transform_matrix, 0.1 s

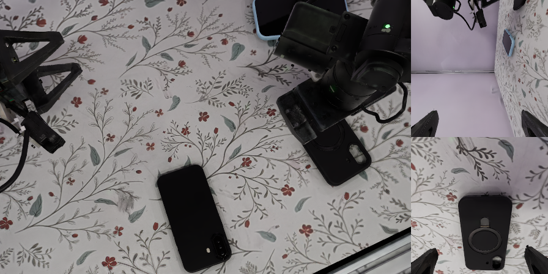R 254 -162 66, 4 4 -100, 10 -99 -4, 94. L 446 135 135, 2 -100 1, 1 0 -100, 93. Camera 126 83 746, 23 -11 -97, -42 -91 1
right matrix: 0.994 0.099 0.044 0.254 0.097 -0.994 0.042 -0.162 0.048 -0.037 -0.998 0.066; gripper: 0.094
left matrix: -1.000 0.007 0.016 0.446 -0.016 -0.005 -1.000 0.135 -0.007 -1.000 0.005 0.135; gripper: 0.093

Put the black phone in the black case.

right matrix: 0.996 0.090 0.004 0.241 0.090 -0.996 0.011 -0.170 0.005 -0.010 -1.000 0.054; gripper: 0.095
left gripper: 0.095
